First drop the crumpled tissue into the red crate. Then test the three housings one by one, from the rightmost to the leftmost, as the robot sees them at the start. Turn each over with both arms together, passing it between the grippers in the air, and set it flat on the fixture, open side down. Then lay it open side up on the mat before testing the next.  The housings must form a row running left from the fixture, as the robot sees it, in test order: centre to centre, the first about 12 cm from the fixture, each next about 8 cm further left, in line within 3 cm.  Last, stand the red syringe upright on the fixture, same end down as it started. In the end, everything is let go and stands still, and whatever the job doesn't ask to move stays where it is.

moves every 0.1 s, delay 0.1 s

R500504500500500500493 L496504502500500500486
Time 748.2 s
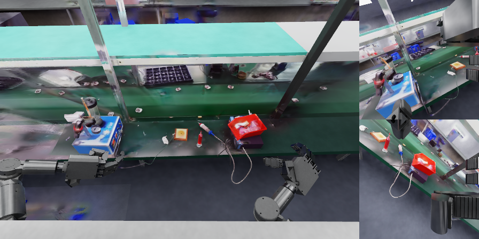C549 R608668342479569570403492479124e605633238 L405673348467548581594505535129e390628259 E500548

R504508500500500499493 L492509502499500500486
R504510499 L490510503
R504509500 L490510503
R504509500 L490510503
R504509500 L490510503
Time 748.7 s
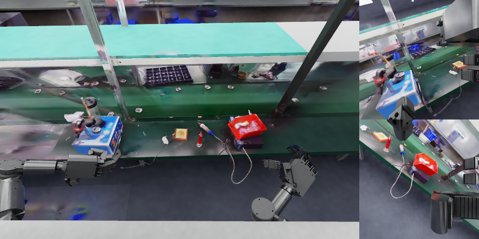C549 R608673342478568570403492478116e604633240 L401677351467548582593504535114e387627261 E500548

R504509500 L490510503
R504508500 L492509502
R504508500499501499493 L492509502499500500492
R504509500499501499493 L491510503499500500492
R503509499 L490510503
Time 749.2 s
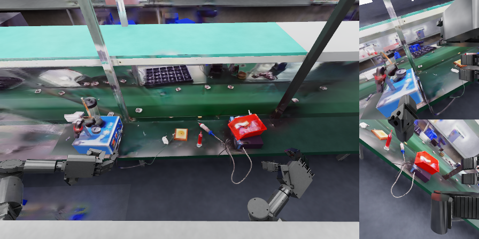C549 R608677343479569570403492478108e602633242 L397682353467548582594505535105e384624266 E500548

R504509499 L489510503
R504509500 L489510503
R504509500 L490510503
R504509500 L490509503
R504507500 L491508502
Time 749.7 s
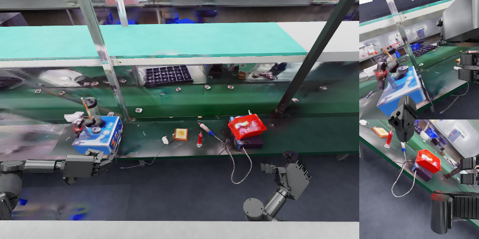C549 R607682343479569570403492478107e599632245 L392687356467548582594505535105e379619273 E500548

R504507500500501499494 L491508502499500500492
R504509499500501499494 L490509503499500500492
R504509499 L489509504
R504509500 L490510503
R504510500 L489509504
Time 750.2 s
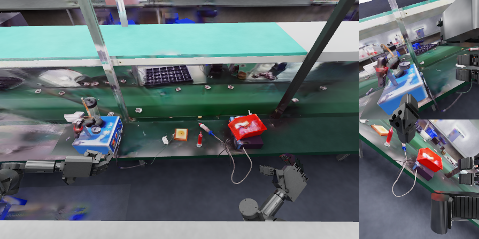C549 R607687343479568570403492479101e596633249 L388691358467547582594505534096e373609284 E500548

R505511499 L489512504
R505511499 L489512503
R504510500 L491510502
R504510500499500499493 L491510502500500500493
R504510499499500499493 L490511503500499500492
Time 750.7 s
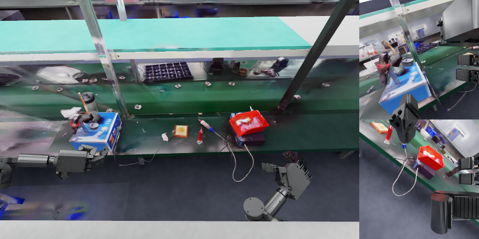C548 R602682341480569570402492481098e593635243 L377686363469547582594505533091e363606289 E500548

R504511499 L490513503
R504512500 L490512503
R504511500 L489512503
R504512499 L489512503
R504512499 L489512503
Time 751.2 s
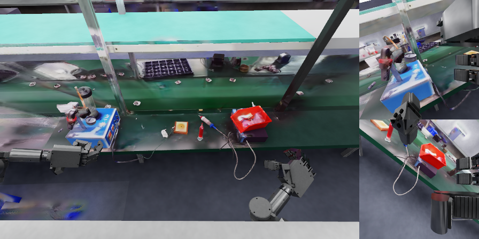C548 R611676341479569570403491479093e606634239 L382680363467547582594505535088e370602287 E500548

R504510500 L491511502
R504510500500500499494 L492511502499500500493
R504511500500500499494 L490511502499500500493
R504511500 L489512503
R504512500 L490512503
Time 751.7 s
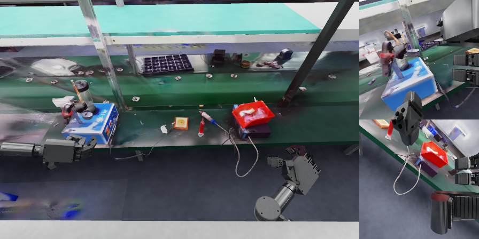C548 R608668342480568570402491480087e604634237 L374673369468547582594505533079e363597292 E500548

R503512500 L490512503
R503512500 L489513503
R504511499 L489512503
R504510499 L491511502
R503509500500501499493 L492510502499501499492
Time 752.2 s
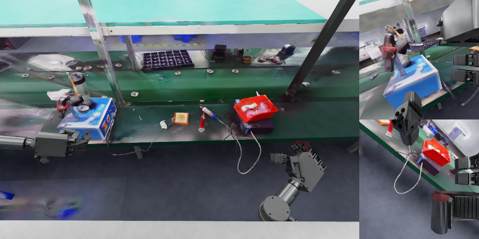C548 R615660342480569570402491480087e613634236 L376665372468547582594506534080e367592295 E500548

R503509500500501499493 L492510502499500499492
R503509500 L492510502
R503508500 L493509501
R503507500 L494507501
R503506500 L494507501
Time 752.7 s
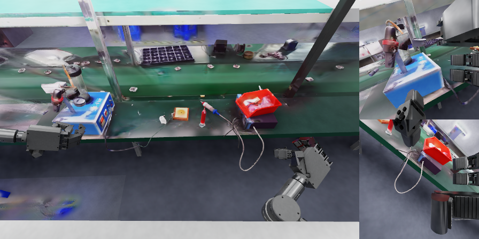C549 R611653339480568570402492480079e610635231 L369657369468548582594505534070e362588291 E500548

R503506500 L494507501
R503506500e501507499 L495506500
R503505500 L496506500
R503504500 L496505500
R503505500 L496505499
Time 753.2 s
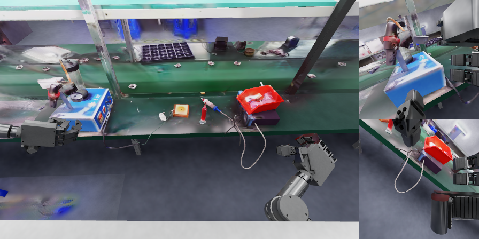C548 R610647342479568570402492479079e610633233 L365651371467548582594505535070e359584293 E500548

R503503500 L496503499
R503503500e501506499 L496505499
R503504500 L497505500
R503503500 L497504499
R503503500e502505500 L496504499
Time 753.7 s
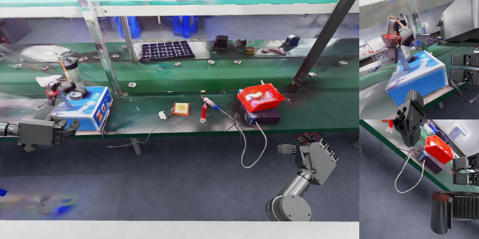C548 R609646342480568570402492480079e609634233 L363650372467547582594505535070e358583294 E500548

R503504500 L498505499
R502502500e502503500 L498503499
R502502500 L497503499
R503502500 L497503499
R503504500e502506499 L498504499
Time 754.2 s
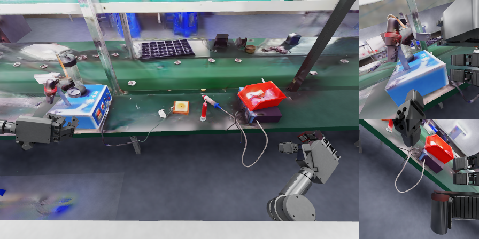C549 R608643340479568570402492479079e608634231 L361647370467547582594505535070e356581292 E500548

R503503500 L497503499
R503502500 L497504499
R503502500 L497504499
R503503500 L498504499
R502501500 L498502499
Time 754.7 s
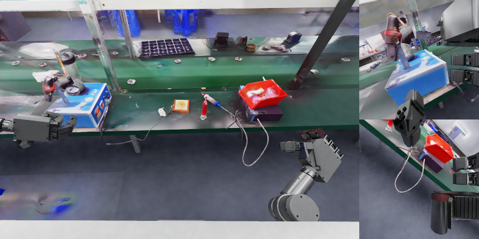C548 R610640340480568570402492480079e609634231 L362645373468547582594505534070e357580294 E500548

R502501500 L498502498
R503501500 L498502498
R502501500 L499502498
hold
hold
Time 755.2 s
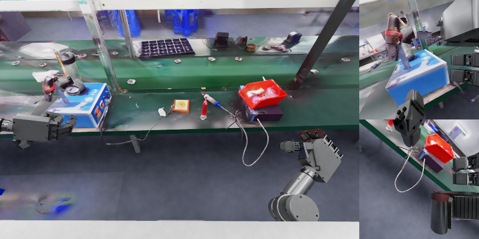C549 R611638339480569570402492480079e611632230 L364642371468548582594505534070e359578293 E500548

L499509497498501503500e502503501
L499532488494504510500e510510503
L498558477488508519500e519519506
L494574467484513528500e528524507
L488576462483518534500e536529506
L484567465485522538500e541533502
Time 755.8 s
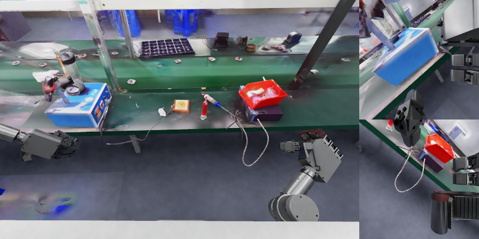C549 R612638339480569570402492480079e611632230 L360672358461551577587549511071e371588294 E500548

L482550477489526540500e547536498
L487530493493528538500e546531495
L495511509497528536500e546528491
L505495523502527531500e543524489
L513487527504523525500e536519488
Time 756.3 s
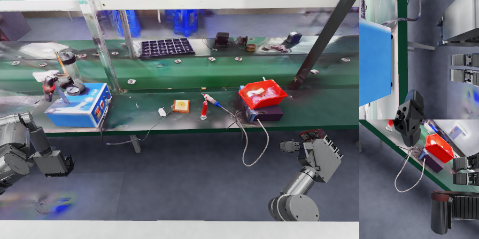C549 R612638339480569570402492480079e611632230 L355685358474533591529592475071e393603292 E500548

L516486523504517518500e526512491
L513490515503511510500e516507494
L505497505501504503500e506502498
hold
hold
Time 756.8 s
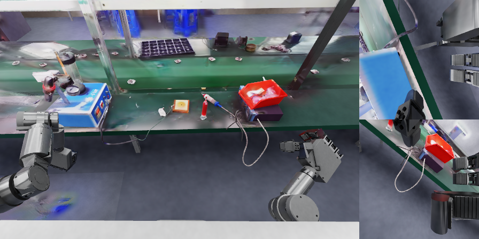C549 R612638339480569570402492480079e611632230 L361681365485525596509597476071e403608288 E500548

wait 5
L496500500500502503500e501502498
L489499502500510511500e502510490
L484496504500520521500e503519479
L490491509500529529500e506526468
L507487513499537533500e506529459
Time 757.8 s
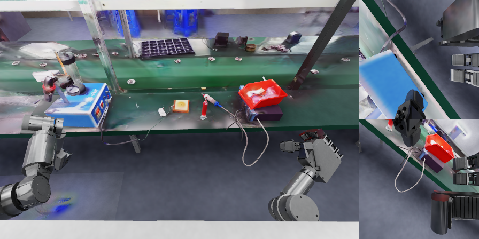C549 R612638339480569570402492480079e611632230 L355679366501523597481596478071e404613282 E500548

L531483515499543535500e506530451
L559482512499547534500e507527444
L584482504499548532500e506523442
L599483493500546528500e505517443
L601484483501541523500e505511448
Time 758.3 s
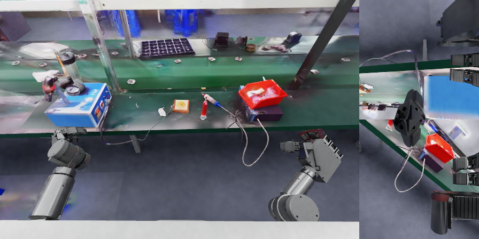C549 R612638339480569570402492480079e611632230 L384668372557542571425563523071e407627256 E500548

L592486475502534518500e504506454
L571487476502525513500e502503465
L542494483501515507500e501501479
L515497493500505502500e500501492
L502500498
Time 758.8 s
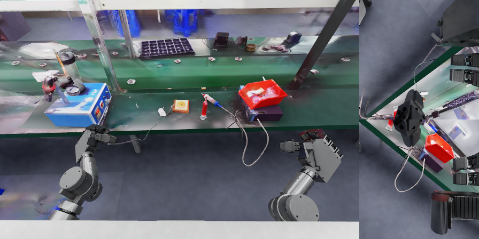C549 R612638339480569570402492480079e611632230 L421661362571558541431542560071e409630237 E500548

hold
hold
hold
L510492499503504502500e498500497
L537470494508515507500e493500489
L570446480514527513500e487500479
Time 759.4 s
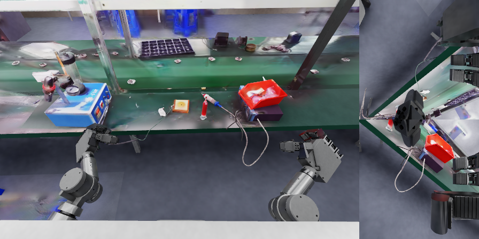C549 R612638339480569570402492480079e611632230 L428655361572559537436535568071e406629233 E500548

L595429458519535516500e482498472
L604422434522539516500e479496468
L596422417522538514500e478494468
L576428413520532511500e480493472
L551445425515524507500e483493478
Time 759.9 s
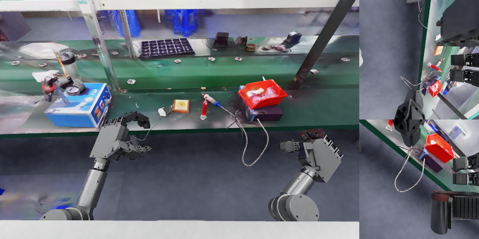C549 R612638339480569570402492480079e611632230 L478614325572568514491489599071e398627220 E500548

L526467453510514504500e489495486
L509488482503505501500e496498495
L501499497
hold
hold
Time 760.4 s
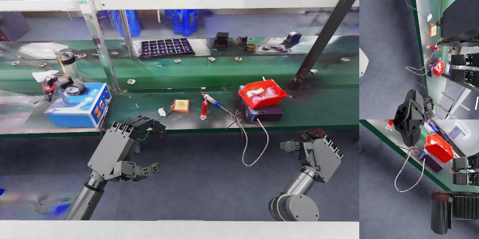C549 R612638339480569570402492480079e612631230 L484606313570571511503481598071e394626215 E500548

hold
R502500502500500499500e501500501
R510498508499501497500e501500504
R520495515498502494500e501500509
R529492521497503493500e500500513
R537489525496504492500e500499516
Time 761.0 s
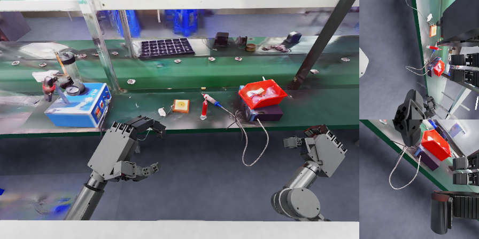C549 R618637343487572569402498482079e612631233 L484606313570571511503481598071e394626215 E500548

R546487527495506491500e500498519
R552485526495507491500e499498521
R557483523494507492500e498497521
R559484518493508493500e498496521
R562484513494509495500e497495522
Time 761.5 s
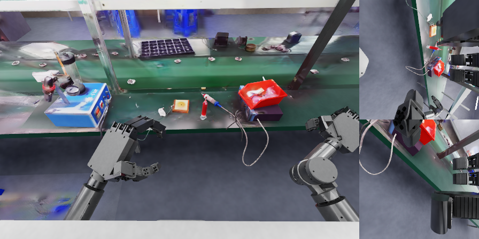C549 R649629357509580559401515495079e611630244 L484606313570571511503481598071e394626216 E500548

R559484509495508497500e496495522
R557487503495507498500e496494520
R552489499495507500500e495494518
R544492497496506501500e495494518
R537494495498505501500e495495514
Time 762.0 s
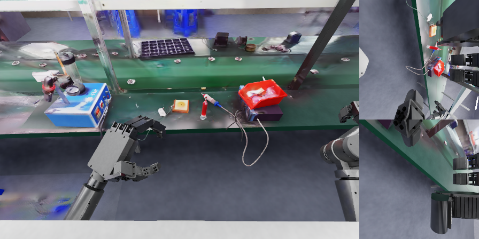C549 R679622359520585548402519507079e609627255 L484606313570571511503481598071e394626216 E500548

R529496495499504502500e496496512
R520498496499502502500e497497509
R511499497e498498504
R504500499e499500502
hold
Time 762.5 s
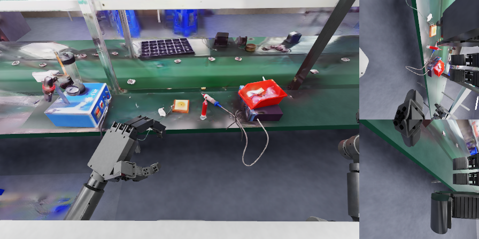C549 R688621356520587546402517510079e608625259 L484606313570571511503481598071e394626216 E500548

hold
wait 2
R502499499499501499500e499499502
R510496498496502496500e498498506
R520493496491502493500e497496511
R527491493487503490500e496493515
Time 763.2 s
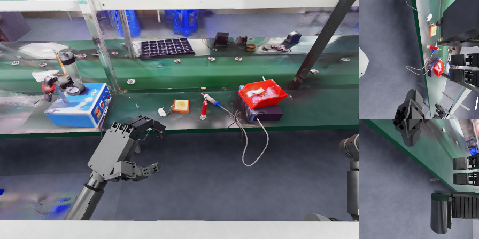C549 R693620355526589538403524511079e607623262 L484606313570571511503481598071e394626216 E500548

R531491491484504488500e494491518
R534492488481504488500e493488521
R534495486478504488500e492486523
R530500488476503489500e491484525
R524506491475501490500e490481526
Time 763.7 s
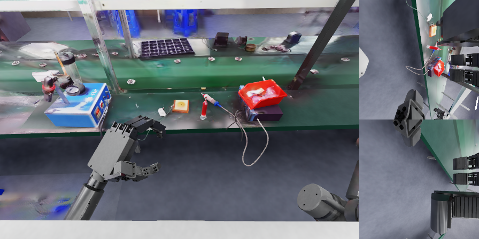C549 R711617348549587500413549503079e603616273 L484606313570571511503481598071e394626216 E500548

R516509495475498492500e489480525
R509512500475496493500e489478525
R501517506478494494500e489478523
R493518513481492495500e489478520
R487515518483491496500e491479518
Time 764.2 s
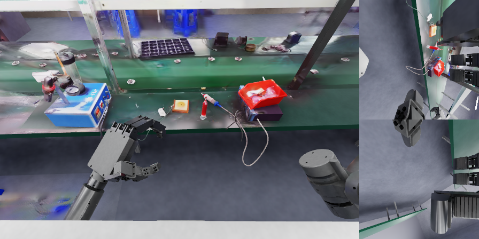C549 R715623348561573469421556475079e598607285 L484606313570571511503481598071e394626216 E500548

R484514520488491498500e492481515
R484509519489491496500e493483512
R486507517494493498500e495488509
R491504510497496500500e497493505
R496501504e499498502
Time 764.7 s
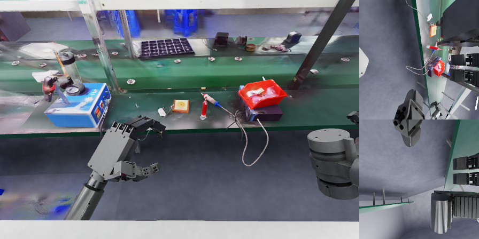C549 R707629358570563465430552452079e594598291 L484606313570571511503481598071e394626216 E500548

hold
hold
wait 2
R500499499500500499500e500502499
R501496495498501497500e497499501
R502492491496501496500e494492505
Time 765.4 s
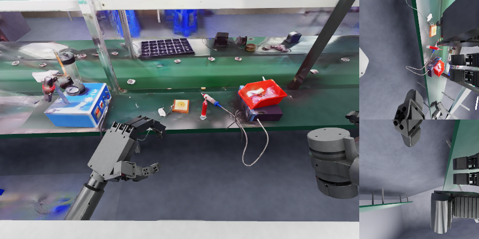C549 R707628357571560464431553451079e593596292 L484606313570571511503481598071e394626216 E500548

R501488488495501494500e491486508
R498486484492501492500e488481509
R493488483490500493500e485476510
R488490483488499492500e484472511
R480494484486497493500e483468510
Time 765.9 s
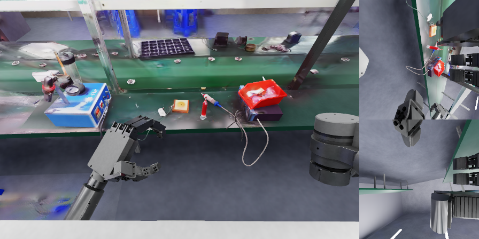C549 R706622349578544455437553443080e587587296 L484606313570571511503481598071e394626216 E500548

R471498487484494494500e481465508
R461501492483491494500e480463506
R450505497483489495500e480460504
R439506503484485496500e480458502
R430505508486482496500e482458499
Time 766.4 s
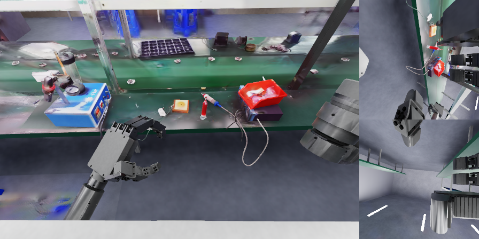C549 R682623344590517460457536417080e576565299 L484606313570571511503481598071e394626216 E500548

R422504511488479497500e482459496
R416503512490478499500e483462493
R414496513493477498500e484464491
R415492511496477499500e487467490
R419490508498478499500e489471489
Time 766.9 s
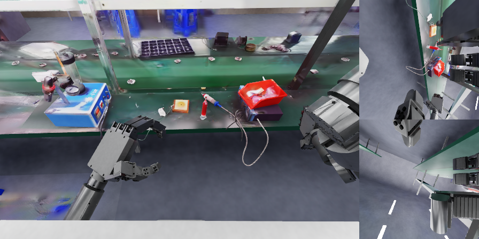C549 R637622350600507499497521402080e567545296 L484606313570571511503481598071e394626215 E500549

R427487504499480499500e490475489
R440488501500484500500e492480490
R456490500501489500500e495486493
R475495500501494500500e497493496
R492498500e499498498
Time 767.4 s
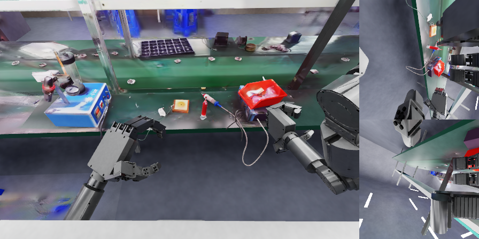C549 R609617351597506524523521405080e564535292 L484606313570571511503481598071e394626216 E500549

hold
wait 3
B505501501
B510501502
B514502503
B518503503
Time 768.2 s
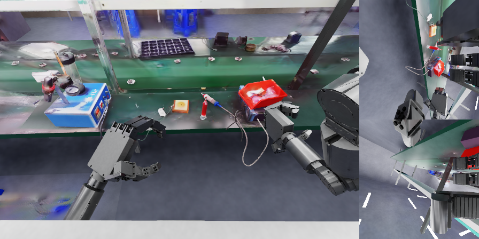C549 R609617351597506525523521405080e563535292 L484606314570571511503481598071e394626216 E500549

B519503503
B520504503
B520504503
B520504504
B520504504
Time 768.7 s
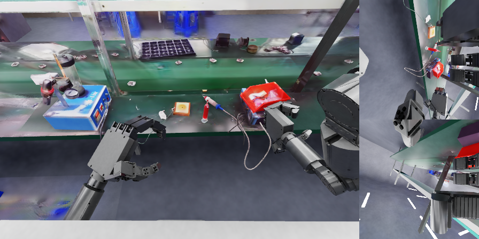C548 R609620356597506524522521405080e564538297 L484609320570571511504481598071e394629222 E500549

B520504504
B520504504
B520503504
B520503504
B520503504
